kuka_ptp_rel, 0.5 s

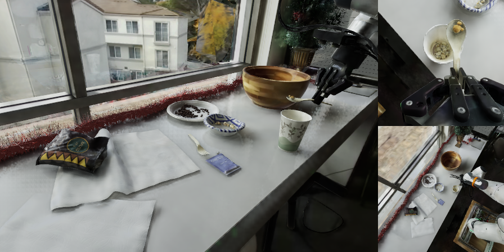R joints -59 5 10 -137 30 137 60, 372 -326 163, 26 24 -94, 76 -65 4, 10. Camera 166 404 384, 65 -62 -45, -68 -73 3

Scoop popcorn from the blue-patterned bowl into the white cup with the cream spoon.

PTP_REL {A1 -0.53, A2 0.32, A3 -0.81, A4 -0.25, A5 -0.80, A6 -0.04, A7 -2.28}
GRIP(0.0)
